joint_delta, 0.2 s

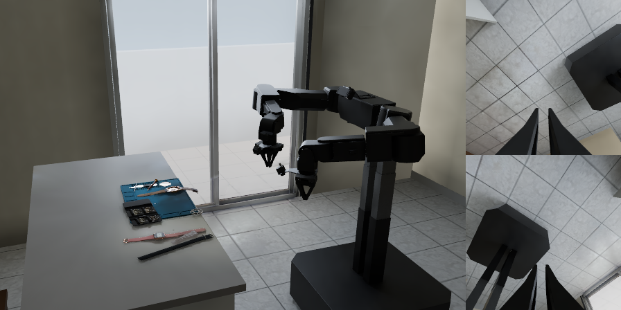R joints -93 12 96 -92 -99 -45 82, 556 15 104, -1 0 -100, 57 -82 0, 9. L joints 99 -60 -105 93 94 -3 -83, 554 343 105, -1 0 -100, -57 -82 0, 10. Torso joints 120. Base. Camera 1274 1681 805, -30 -89 -34, -95 32 0

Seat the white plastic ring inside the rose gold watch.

R500500500500500500500501 L500500500500500500500501 B510500500
